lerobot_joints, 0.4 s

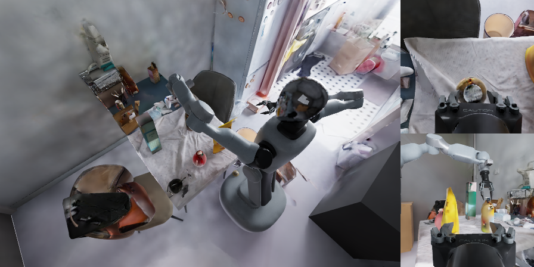R joints -147 21 79 113 72 37 -59, 276 -228 199, 41 91 0, 91 -41 0, 79. L joints 114 65 -68 -64 -62 10 73, 585 170 222, -3 -26 -97, -100 8 1, 60. Camera -98 659 1201, 41 -35 -84, -65 -76 0
{"right_j1.pos": -147.1, "right_j2.pos": 21.3, "right_j3.pos": 79.3, "right_j4.pos": 112.8, "right_j5.pos": 72.3, "right_j6.pos": 37.0, "right_j7.pos": -59.3, "right_grip.pos": 78, "left_j1.pos": 113.6, "left_j2.pos": 64.8, "left_j3.pos": -68.2, "left_j4.pos": -64.0, "left_j5.pos": -62.4, "left_j6.pos": 10.4, "left_j7.pos": 72.7, "left_grip.pos": 60}

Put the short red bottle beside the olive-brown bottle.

{"right_j1.pos": -147.1, "right_j2.pos": 21.3, "right_j3.pos": 79.3, "right_j4.pos": 112.8, "right_j5.pos": 72.3, "right_j6.pos": 37.0, "right_j7.pos": -59.3, "right_grip.pos": 80, "left_j1.pos": 112.0, "left_j2.pos": 64.7, "left_j3.pos": -68.3, "left_j4.pos": -62.5, "left_j5.pos": -62.4, "left_j6.pos": 9.9, "left_j7.pos": 75.3, "left_grip.pos": 99}
